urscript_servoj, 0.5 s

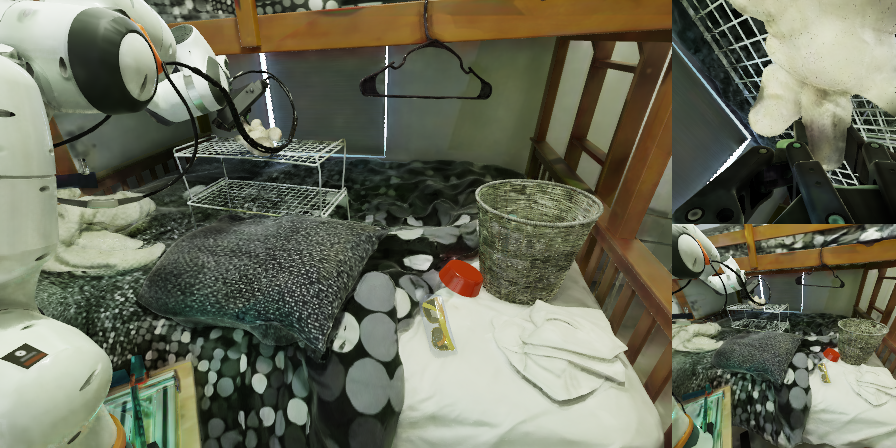R joints 44 20 20 -94 -22 158 -33, 392 717 458, 37 60 -71, -83 -14 -55, 30. Camera 241 -357 669, 33 81 -48, 91 -41 -6
servoj([0.7601, 0.3463, 0.3518, -1.6444, -0.3878, 2.7501, -0.5812])
rq_move(168)

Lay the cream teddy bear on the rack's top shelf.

servoj([0.9394, 0.5599, 0.2558, -1.3178, -0.5425, 2.7214, -0.4351])
rq_move(255)
